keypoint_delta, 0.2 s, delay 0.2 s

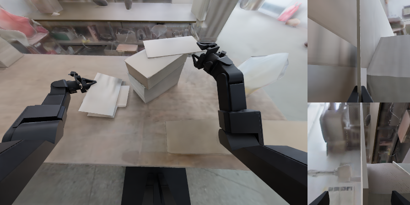R 227 253 472, -42 1 91, 0 100 -1, 59. L -404 442 418, 75 32 57, 40 -92 0, 2. Base. Camera 526, 0 86 50, 100 0 0

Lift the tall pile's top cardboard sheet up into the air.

R500500500500496500500505500 L503502501500505498503497498 B500500500
